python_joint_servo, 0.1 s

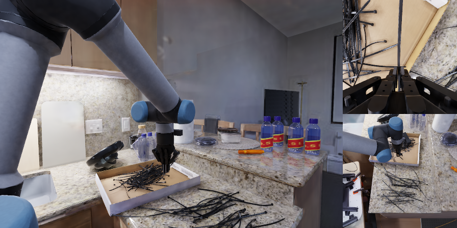R joints -170 -73 110 -127 -90 -7, 504 230 108, 0 0 -100, 30 -95 0, 4. Camera 43 -302 384, 68 73 -7, 73 -68 -2
arm.servo_j([-2.960, -1.281, 1.922, -2.217, -1.570, -0.122])
arm.gripper.move(0.004)

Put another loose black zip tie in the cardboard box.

arm.servo_j([-2.856, -1.241, 1.845, -2.169, -1.568, 0.130])
arm.gripper.move(0.000)
